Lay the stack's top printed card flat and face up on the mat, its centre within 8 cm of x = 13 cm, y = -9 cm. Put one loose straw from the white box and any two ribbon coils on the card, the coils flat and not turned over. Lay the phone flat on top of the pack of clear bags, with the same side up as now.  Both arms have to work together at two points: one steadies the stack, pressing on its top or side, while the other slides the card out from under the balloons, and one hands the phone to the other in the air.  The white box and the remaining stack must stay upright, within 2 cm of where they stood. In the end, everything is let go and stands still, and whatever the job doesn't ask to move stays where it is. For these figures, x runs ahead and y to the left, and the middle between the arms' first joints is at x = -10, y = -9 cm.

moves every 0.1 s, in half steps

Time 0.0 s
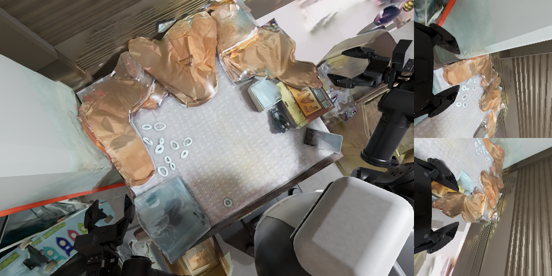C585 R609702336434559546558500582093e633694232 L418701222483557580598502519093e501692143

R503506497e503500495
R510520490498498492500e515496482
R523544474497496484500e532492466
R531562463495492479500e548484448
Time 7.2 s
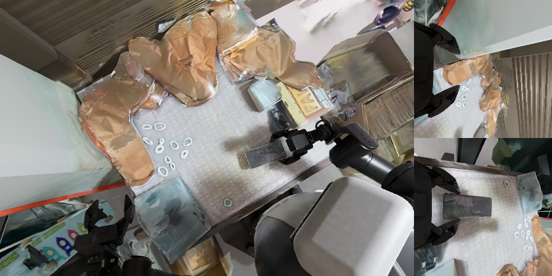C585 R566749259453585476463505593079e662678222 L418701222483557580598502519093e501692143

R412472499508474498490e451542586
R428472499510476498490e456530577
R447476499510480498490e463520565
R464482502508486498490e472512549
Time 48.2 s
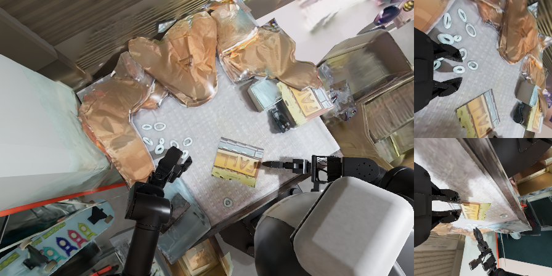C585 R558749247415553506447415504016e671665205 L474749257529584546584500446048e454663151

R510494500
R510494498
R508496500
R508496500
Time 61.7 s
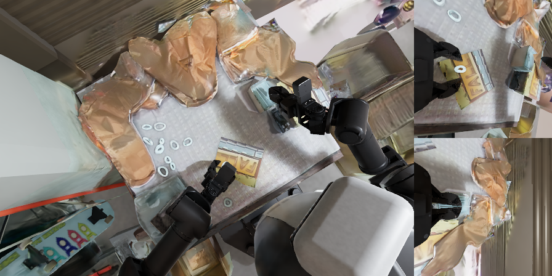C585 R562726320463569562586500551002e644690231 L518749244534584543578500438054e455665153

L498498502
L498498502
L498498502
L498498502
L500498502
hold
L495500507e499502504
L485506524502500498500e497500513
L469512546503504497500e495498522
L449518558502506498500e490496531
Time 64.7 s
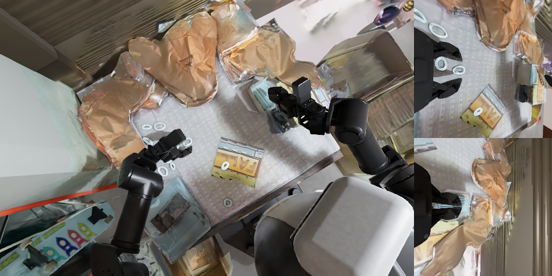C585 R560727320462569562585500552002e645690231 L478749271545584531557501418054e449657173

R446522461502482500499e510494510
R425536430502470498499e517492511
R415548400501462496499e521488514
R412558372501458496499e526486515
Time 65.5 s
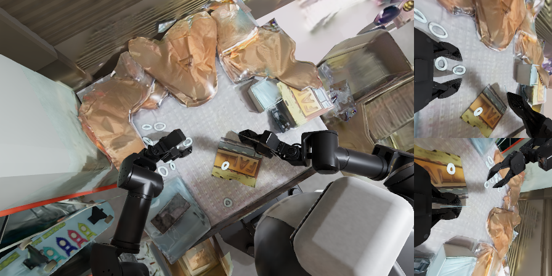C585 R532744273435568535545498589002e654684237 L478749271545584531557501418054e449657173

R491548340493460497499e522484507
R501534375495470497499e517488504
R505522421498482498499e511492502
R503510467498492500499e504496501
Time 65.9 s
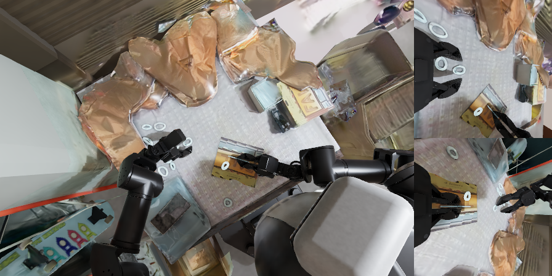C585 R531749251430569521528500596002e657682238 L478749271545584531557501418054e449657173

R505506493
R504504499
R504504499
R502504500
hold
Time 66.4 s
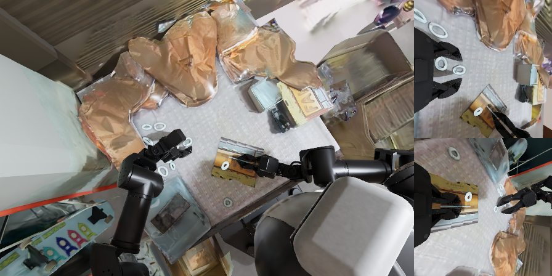C585 R532750251430569520528500596002e658682238 L478749271545584531557501418054e449657173

hold
hold
R500512500 L500512498500496500500
R500522498 L500524498500492500500
R501520496 L500520498500494500500
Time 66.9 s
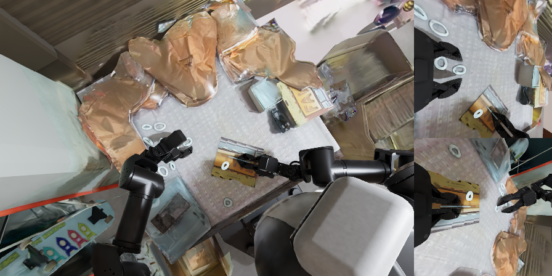C585 R532753251431569520528500596002e657682237 L478752270544584533559501419054e449658173

R499514496 L500520498500494500500
R498512498 L498522498500492500500
R498510498 L500520498500492500500
R498504498500500500519 L498508500500496500470
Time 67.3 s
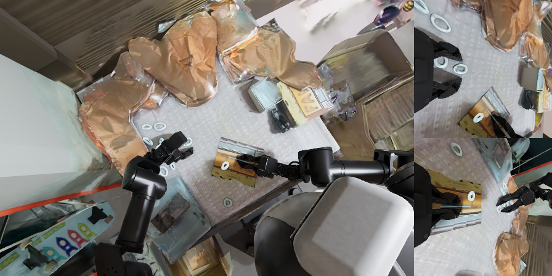C585 R532755251431569520528500596003e657682237 L478756270542584534562501422051e450660172

R496500501500500500519 L498498502500498500470
R498498500500500500515 L498500500500500500477
R496498501500500500506 L496504499500500500491
L496504499500500500492
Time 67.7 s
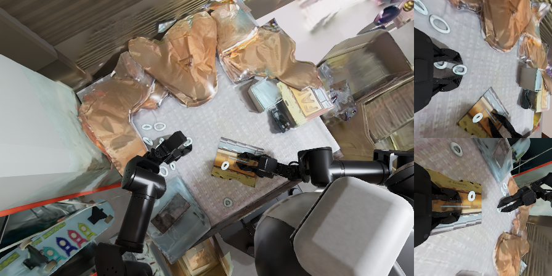C585 R532755251431569520528500596020e657683237 L478755271543583535562501421032e450660173

R496498501 L497504497498498502492
L497504497498498502492
L498504498
R500494498500500500516 L498494498
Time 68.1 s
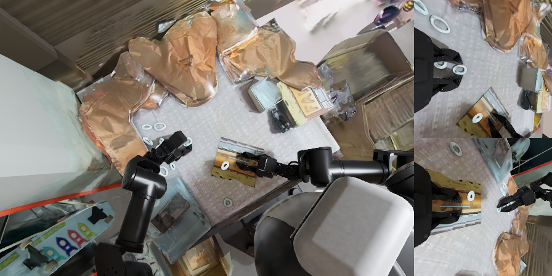C585 R532755251431569520528500596022e657683237 L478755270542584535562501422032e450660172

R500492498500500500516 L497486497
R500490500500500500512 L498478498
R502492502500500500505 L499474504
R500492502 L497474507
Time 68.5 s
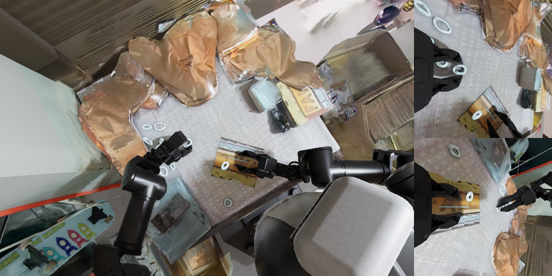C585 R531753251430569520528501596036e657683237 L478753269542584534563500422032e449658172

R502496502 L497476507
R504496501 L497478507
R504496501 L499480506
R504498501 L497482505
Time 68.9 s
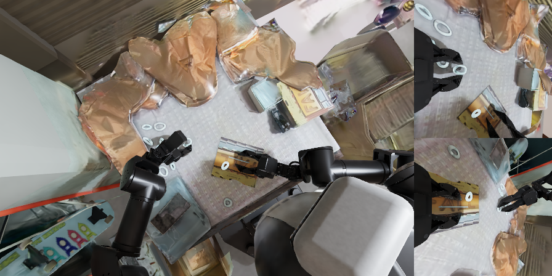C585 R531752251430569520528501596036e657682237 L478750270542584534563501422032e449657171

R504498499 L497482505
R504498501 L497482505
R504498501 L499482506
R504498501 L499482506
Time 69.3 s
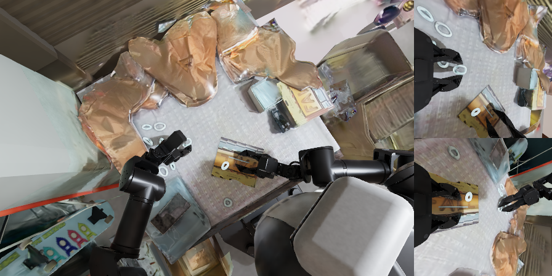C585 R531751251430569520528501596036e657682237 L478748269542584534563501422032e448656171

L497482507
R504498501 L497484505
R504498501 L497484505
R502498502 L499482504
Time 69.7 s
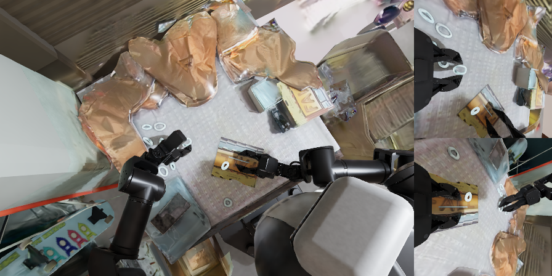C585 R531750251430569520528501596036e657682238 L478746269542584534563500422032e448656170

R504498499 L497482507
R502496502 L497482507
L499486504
L499490504
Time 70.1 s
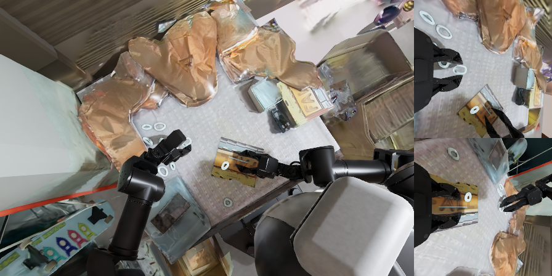C585 R531750251430569520528501596036e657682238 L478745270542584534562501422032e448655170

R504502501 L497492505
R504502501 L497492505
L497492505
L497494505
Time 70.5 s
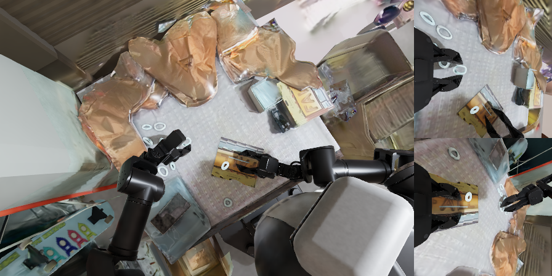C585 R532750251431569520528500596036e657682238 L477744270542584534563501422032e447655170

L499496504
L500496502
hold
hold
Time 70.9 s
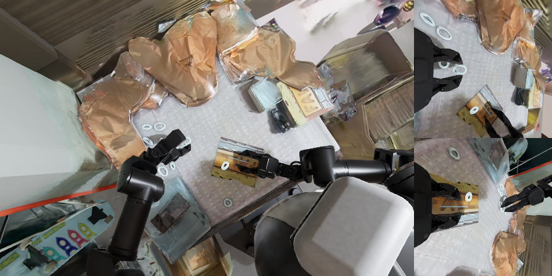C585 R532750251431569520528501596036e659681238 L477744270542584535563501422032e447655170

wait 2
R518496508500502500500e516488500
R565482527500508498500e554454504
R613458537501510496500e592410517
R622430533503506495500e602374535
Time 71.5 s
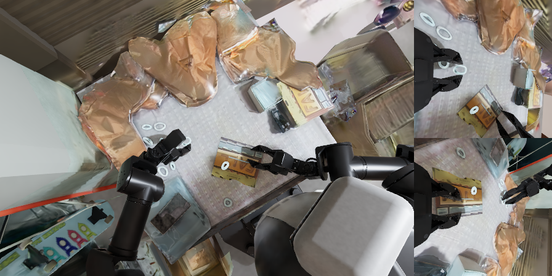C585 R547743257432570524533500594036e669670240 L477744270542584535563501422032e447655170

R596412510502496500500e585364551
R556414486498490502500e555380555
R528444477498490500500e526424541
R509476486e508470517
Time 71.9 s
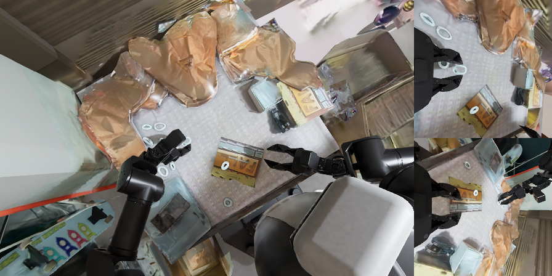C585 R557729255431569521528500596036e680650249 L477744270542584535563501422032e447655170

R503496495
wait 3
L504502501e500502500
L519506502502498498490e502504500
L542512503503494497490e503510497
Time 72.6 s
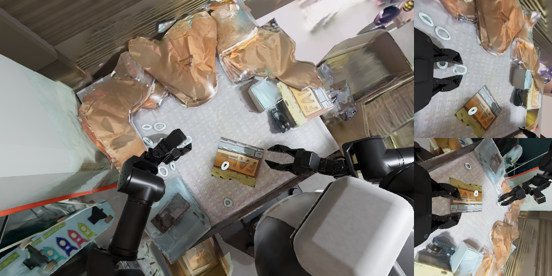C585 R557729255431569520528500596036e680649250 L479744271541583537564502423032e448655170

L564520494503492495490e507514494
L583524486503492493490e509518494
L592526480501490496490e511520494
L602524471501490496490e512522491
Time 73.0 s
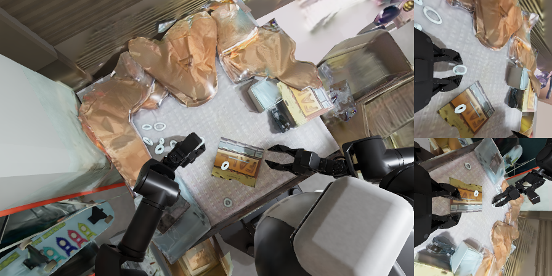C585 R557729255431569520528500596036e680649249 L491747270540581542570503429032e449658169

L610522459499490496490e514524489
L609520447497490497490e514524489
L611514439495492497490e516524488
L603510430496492499490e515524486
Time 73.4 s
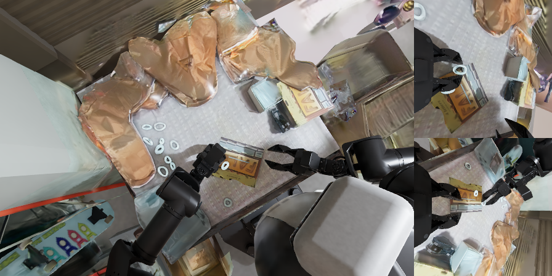C585 R557729255431569520528500596036e680649249 L511750262537581545576502435032e452662167

L598502425496494499490e515522486
L589498421494498499490e515520486
L578492427494500501490e514520489
L567490434497500503490e512518491
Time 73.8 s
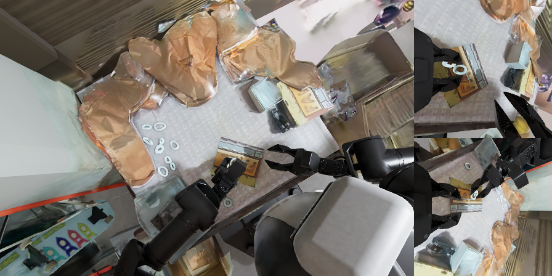C585 R557729255431569520528500596036e680649249 L529749247533583545579501438032e454666164

L555488445e510514492
L541492454496502501490e508510492
L524496470e505508497
L514498489e503504497
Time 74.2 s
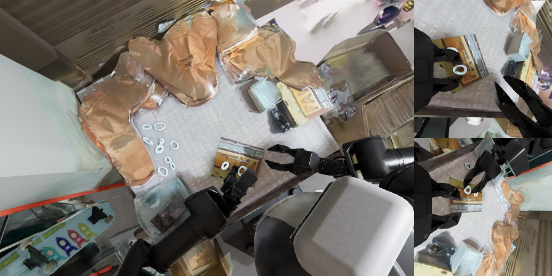C585 R557729255431569520528500596036e680649249 L536747240533584543578501438032e456668163

L503500495
L502502498
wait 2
L502512498
L502520498
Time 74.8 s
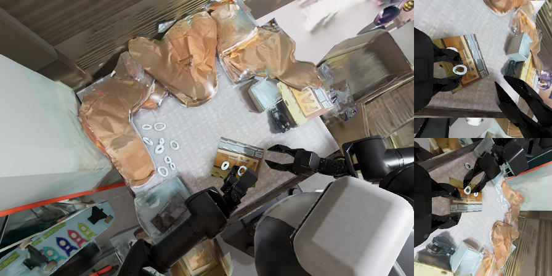C585 R557729255431569520528500596036e680649249 L536748240533584544578502438032e456668162

L503524495
L503518495
L503518497
L503518497
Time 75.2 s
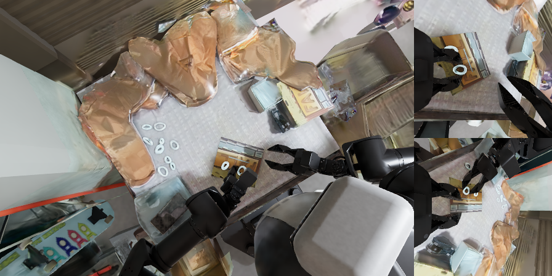C585 R557729255431569520528500596036e680649249 L536751240533584544578501438032e457669162

L503518495
L503516495
L503516497
L503512497
